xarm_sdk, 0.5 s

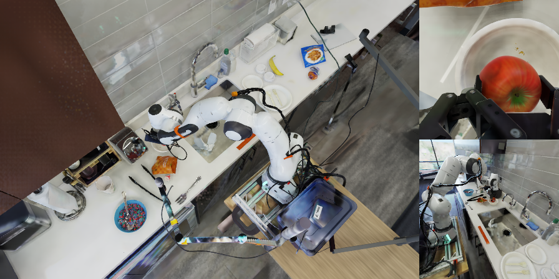R 598 347 249, 1 1 -100, 81 58 2, 66. Camera -145 622 1713, 34 -30 -89, -65 -76 0
arm.set_servo_cartesian([597.6, 346.5, 249.1, 179.1, -0.2, 125.5])
arm.set_gripper_position(642)

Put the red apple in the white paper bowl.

arm.set_servo_cartesian([606.8, 347.7, 218.7, 180.5, -0.2, 125.2])
arm.set_gripper_position(259)
